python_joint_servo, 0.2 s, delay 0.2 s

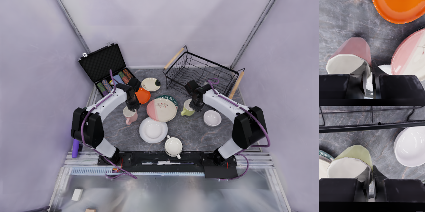R joints 27 94 70 -56 23 63, 294 -192 95, 32 -27 -91, -61 -79 3, 7. L joints -21 94 70 -55 -11 -47, 292 196 96, 24 10 -97, 44 -90 2, 7. Camera -110 15 851, 49 3 -87, 1 -100 -3
right.servo_j([0.473, 1.642, 1.213, -0.973, 0.409, 1.095])
right.gripper.move(0.007)
left.servo_j([-0.375, 1.637, 1.228, -0.966, -0.189, -0.814])
left.gripper.move(0.007)

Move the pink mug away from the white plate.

right.servo_j([0.472, 1.626, 1.331, -1.115, 0.404, 1.096])
right.gripper.move(0.000)
left.servo_j([-0.377, 1.626, 1.273, -1.020, -0.190, -0.816])
left.gripper.move(0.000)
